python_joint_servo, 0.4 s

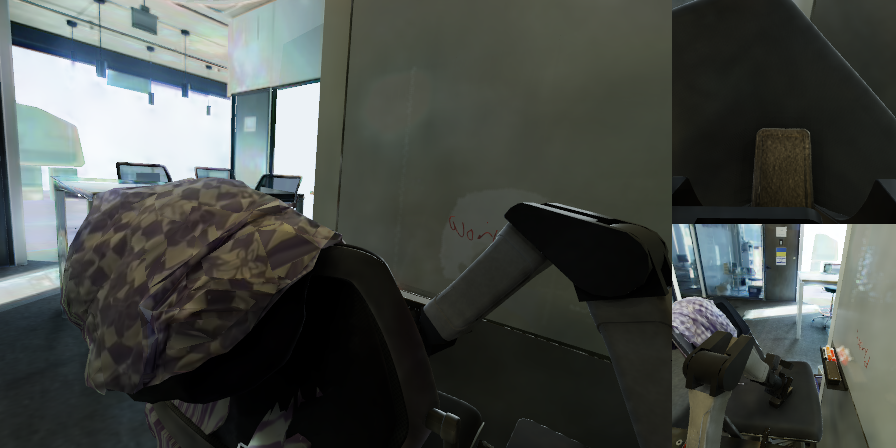R joints -10 114 60 4 11 10, 433 -98 -4, 59 -29 -75, -41 -91 3, 48. Camera 117 395 434, 67 -73 -15, -73 -68 7
arm.servo_j([-0.167, 1.995, 1.051, 0.073, 0.190, 0.171])
arm.gripper.move(0.048)

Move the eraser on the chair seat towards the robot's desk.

arm.servo_j([-0.167, 1.993, 1.056, 0.068, 0.191, 0.169])
arm.gripper.move(0.005)
